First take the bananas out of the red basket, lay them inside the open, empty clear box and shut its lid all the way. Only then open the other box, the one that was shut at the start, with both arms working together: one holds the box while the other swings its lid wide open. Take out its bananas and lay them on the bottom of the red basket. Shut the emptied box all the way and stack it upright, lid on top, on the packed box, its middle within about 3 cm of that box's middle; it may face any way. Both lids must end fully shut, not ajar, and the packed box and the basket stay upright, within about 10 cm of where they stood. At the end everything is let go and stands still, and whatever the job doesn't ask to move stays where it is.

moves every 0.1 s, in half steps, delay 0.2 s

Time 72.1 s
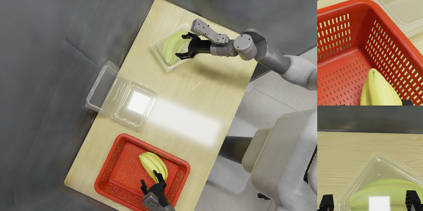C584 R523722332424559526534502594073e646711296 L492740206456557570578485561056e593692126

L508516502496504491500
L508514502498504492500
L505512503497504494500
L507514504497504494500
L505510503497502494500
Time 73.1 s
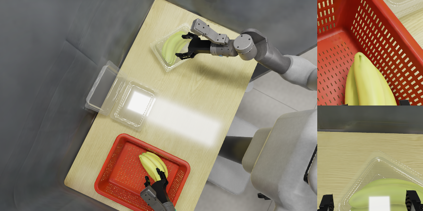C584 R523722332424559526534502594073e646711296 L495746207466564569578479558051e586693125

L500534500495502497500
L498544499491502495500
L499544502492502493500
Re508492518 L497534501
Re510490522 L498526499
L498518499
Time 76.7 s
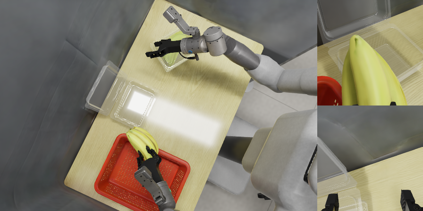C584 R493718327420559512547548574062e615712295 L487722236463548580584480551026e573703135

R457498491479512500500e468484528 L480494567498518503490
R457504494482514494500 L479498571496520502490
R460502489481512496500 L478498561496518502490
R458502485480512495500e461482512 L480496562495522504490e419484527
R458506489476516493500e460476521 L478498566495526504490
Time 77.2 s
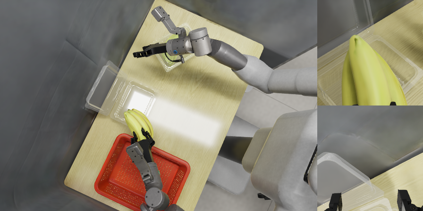C584 R482717324421561510554561558056e603709294 L483722253474550583591483538026e554705143

R466506492483512493500 L480494555497520505490
R466508487483512493500 L480496555497522505490
R459512483478516490500e453470510 L481498565495528504490
R467508485481514489500e464472523 L480496555495522504490
R465510489485514487500 L480500555495522504490
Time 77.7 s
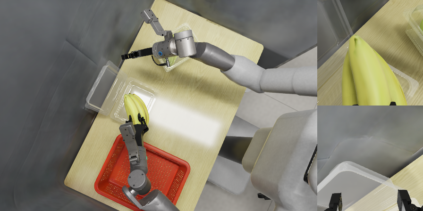C584 R471718320425566508563567540056e593704294 L479723268491552585597486519026e536701151

R456516484479518485500 L482510563493528505490
R471512483483512490500 L484504544494518503490
R472510488482514487500e464462523 L487520530490510501490
R468516488479518485500e458450529 L491542523486510501490
R472510496486512488500 L495534520490510501490
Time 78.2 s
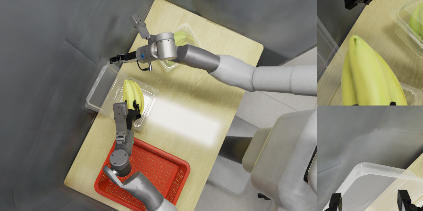C584 R461721315432573505572566520056e581696294 L475724280505557582599490501026e522694164

R482508494490508490500 L497526510492504502490
R485508494489508491500 L498528503490500501490
R487506495490508494500e484470523 L501528503491500499490
R492506498491508495500e490474529 L499522502494502499490
R499508509498506492500 L500518500496502500490
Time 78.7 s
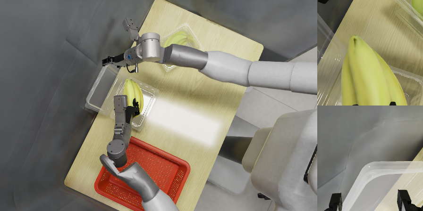C584 R453722311438578502578562505056e573687296 L474734283508565575599490497026e519692170

R498508503495504493500 L499514502495500501490
R497506501493504496500 L499514502
R497506501493506496500e495478520 L499514502497500501490
R497506501493506496500e493476524 L500514500496500500490
R503506511499504495500 L501508503
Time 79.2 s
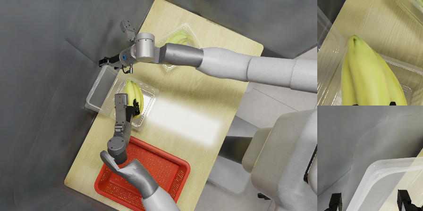C584 R452723311440580501580560501056e571682298 L474737282509568573599490497026e518692172

R507506508 L499502502
R508506507
R509506505
R507506504
R506504506
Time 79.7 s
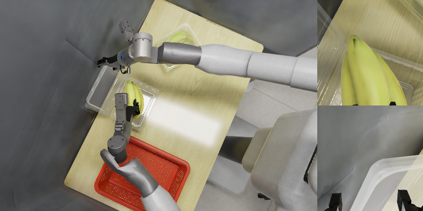C584 R451723311441581501581559499056e570679301 L474739283509569572599490498026e518692173

R503502502
hold
hold
hold
L503512506497516498490
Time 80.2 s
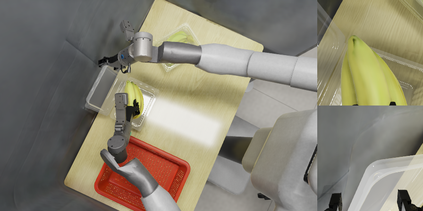C584 R451724311442581501581558498056e570679301 L474739282509569572599490498025e518691174

L507526511492530493490
L499540509494518494490
Re503492518 L494550503
Re504490521 L499560497
R499498509 L505562499
L504548500
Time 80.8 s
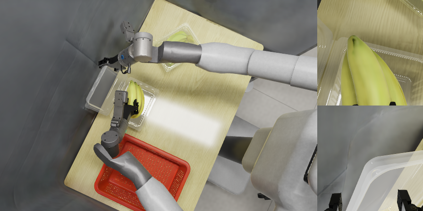C584 R452724312442582501582558498056e570679302 L475749284520571568598487485025e516688181

R500500496 L503532499
L502518501
Re502488520 L502514501
Re502488520 L503508499500500500520
R499500509 L503504499500500500520
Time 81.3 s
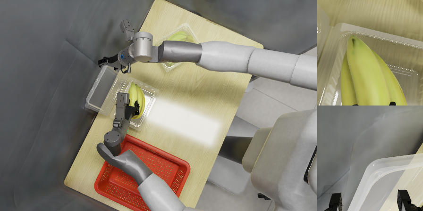C584 R451724311442581500581558497056e570678304 L475756284520571568598487485025e517690184

L503502499500500500517
hold
hold
hold
hold
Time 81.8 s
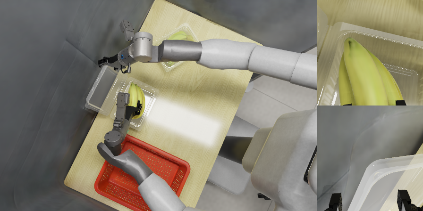C584 R451724311442581501581558498056e570677305 L475757284520571568598487485044e517690184

hold
hold
L499470497503500499500
L497440494
L495434493506500501500
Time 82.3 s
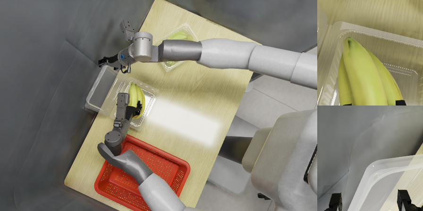C584 R451724311442581501581558498056e570677306 L475755283520571568598486485044e517690182

R500520500 L499432490508496502500
R497540501 L503432483506490501500
R501538498e501500503 L505454487504492500500
R502528497e501498505 L513466482503486502500
R501518503 L520468470502474501500
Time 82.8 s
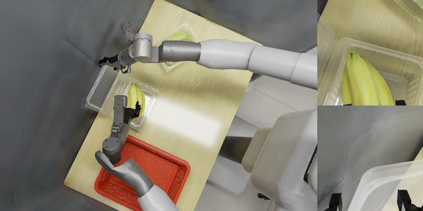C584 R451728312442581501581558497056e570677305 L475741281517568572599487489044e518690173

R502516501 L530468460502468504500
R501514498 L536474458502464504500
R518502489501498503500 L538480458503464502495
R534488481501498505500 L537480457503462502495
R555482474501498510500 L536480458502464504495
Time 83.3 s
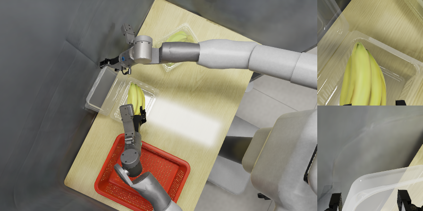C584 R451731312441581501581559497056e572678306 L479733272495567574598490516043e528698160

R564482470500498512500 L540478463505466503500e588544484
R546492476500498507500 L527484477504478500500e555524488
R546496476499500509500 L525488477502478501500
R558494471499500513500 L520484470501470503500
R555500474500498512500 L526486478504478500500
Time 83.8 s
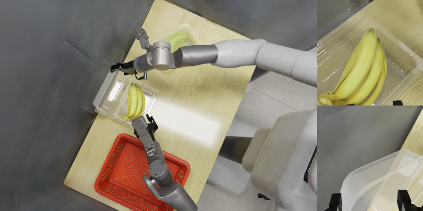C584 R462727307435576502576565498056e585690313 L486729263471565570590493543038e546708154

R553508473499498513500 L515492490503490499500e525506496
R559512470500500516500 L504498498e497494489
R552516475500500512500
R551522472500500512500
R557526470501500514500
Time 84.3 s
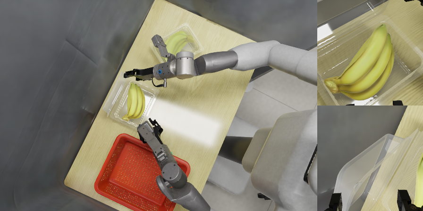C584 R475727301426567502567574498056e602699315 L489727259462565566584493554038e555712155

R554532471499500509500 Le487492486
R550536474500502504500 Le485488482
R551538472500506504500
R546538473
R540544475499504502500
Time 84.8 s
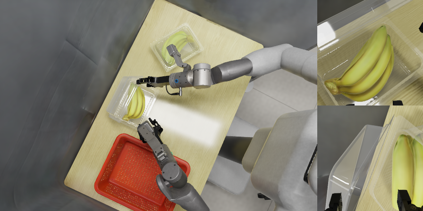C584 R488734295420559505559581497056e618705313 L489727259462565566584494554038e553710153

R540548479500508504500e548522465 Le483486481
R539548476e540518468 Le479482476
R532552477497506501500 L498502496
R528554484499508502500
R527556481499506497500
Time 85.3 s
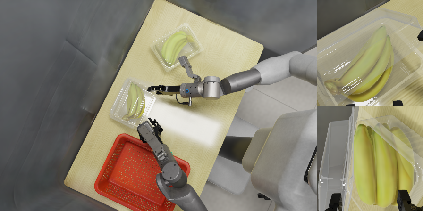C584 R496743290419557508557582494056e627709308 L489727259462565566584494554038e551709151

R519548488499506497500 Le478482478
R510542490500506500500 Le474478473
R512542491 L497500498
R510534490498504499500
R506520494
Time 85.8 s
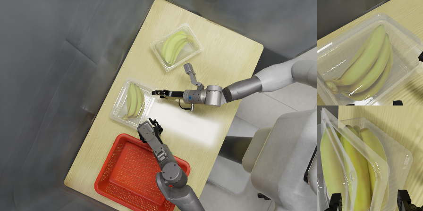C584 R501756288419557513556582491056e631711302 L489727259462565566584494554038e548706148

R504516493 Le476478477
R502516497 Le471474474
R505520496501502498500 L496502495
R505520496e502506480
R503518495
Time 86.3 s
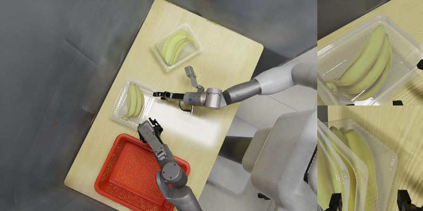C584 R501759288419557515556582490056e631712300 L489727259462565566584494554038e545704146

R504518498498504499500 Le479476481
R501512498 Le475474479
R501506498
hold
hold
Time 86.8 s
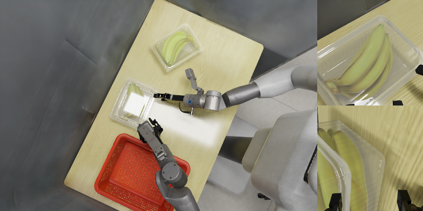C584 R502763287420558516557582488056e631713297 L489727259462565566584494554038e543701144

hold
hold
hold
hold
hold
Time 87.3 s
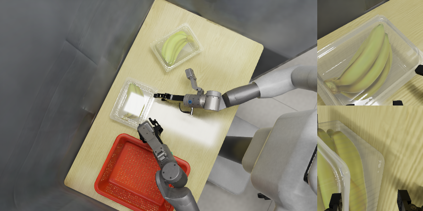C584 R502763287420558516557582488056e632713297 L489727259462565566584493554038e542701144

hold
R529492503503506506500
R557484505505512515500
R557490513507514516500 L508502530500510507490
R541496521508514514500 L516504560498518515490e461488519
R524496526506514513500 L519506562498520515494e458488524
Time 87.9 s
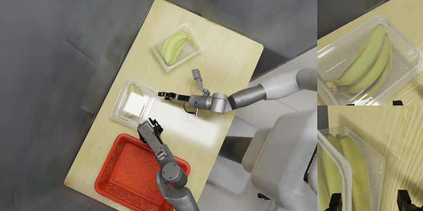C584 R508761288417551523550586488056e638713295 L489727260462564567584494553037e541701144

R519498534505516515500 L517506563497520517492
R514498543506518517500 L518508568497522517492
R513504542505516515500 L520504565499520513495
R514504547507518516500 L518504564499522518491
R518500557510522519500e503506455 L520508569499526522492
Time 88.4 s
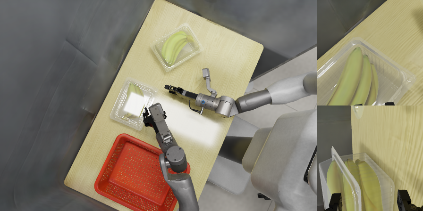C584 R513758298414535538533594488056e644713289 L494729277466560572593509536022e532699152

R516506540506516513500e502504464 L516506548499518513495
R525508540505516512481 L513506542496518514493
R533502554508520518481 L513508549497526521494
R543508557509518517473 L517510554498530524500
R544512548506516513483 L514512547498530524500
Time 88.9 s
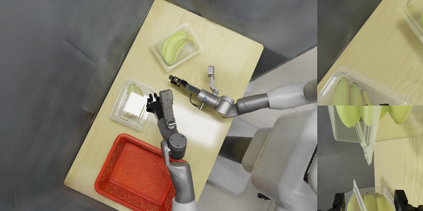C584 R517757309417519552517598491045e645713283 L497730289470556577595523520010e526696159

R534508536501510505490 L513510545496530523500
R523508525 L509510540496530523500
R511502513 L508510537498530524500
R504500505 L508512535498528524500
L510512534498528524500
